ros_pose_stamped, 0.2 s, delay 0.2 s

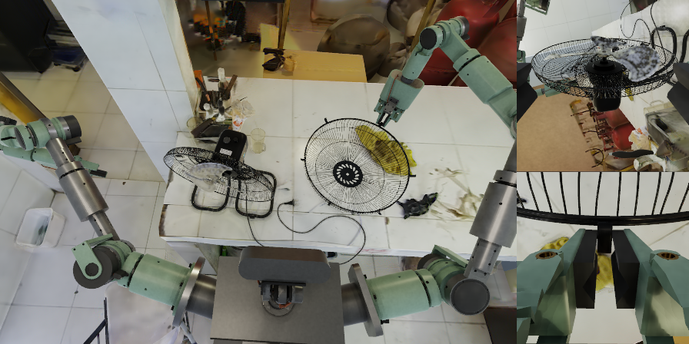R 563 -357 406, 0 0 -100, 55 84 0, 9. L 330 586 359, -10 -97 -23, 21 21 -95, 75. Camera -114 37 1235, 47 3 -88, 6 -100 0
right_pose: {position: {x: 0.5629, y: -0.3569, z: 0.4057}, orientation: {x: -0.286, y: -0.958, z: 0.002, w: 0.001}}
right_gripper: {position: 0.0092}
left_pose: {position: {x: 0.3297, y: 0.5858, z: 0.3586}, orientation: {x: 0.116, y: 0.777, z: -0.618, w: 0.026}}
left_gripper: {position: 0.0754}

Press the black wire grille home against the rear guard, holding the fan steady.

right_pose: {position: {x: 0.5421, y: -0.3436, z: 0.4135}, orientation: {x: -0.241, y: -0.971, z: 0.001, w: 0.001}}
right_gripper: {position: 0.0000}
left_pose: {position: {x: 0.3296, y: 0.5856, z: 0.3587}, orientation: {x: 0.116, y: 0.777, z: -0.618, w: 0.026}}
